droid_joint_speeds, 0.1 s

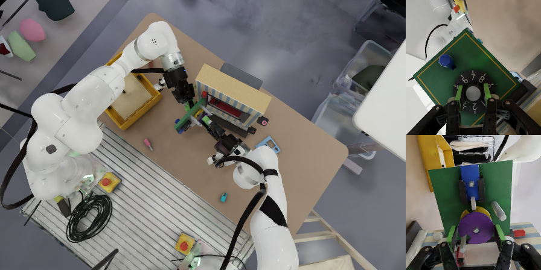R joints -34 28 60 -123 100 126 127, 529 13 189, 13 99 0, 7 -1 100, 63. L joints -32 34 33 -88 -75 69 -105, 539 91 190, -50 -81 -31, 61 -7 -79, 33. Camera 361 -111 1267, 11 8 -99, 59 -81 0

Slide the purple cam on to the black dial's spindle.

[0.08, 0.06, 0.00, 0.06, 0.04, 0.08, -0.03, 0.71, 0.00, 0.00, 0.00, 0.00, 0.00, 0.00, 0.00, 1.00]
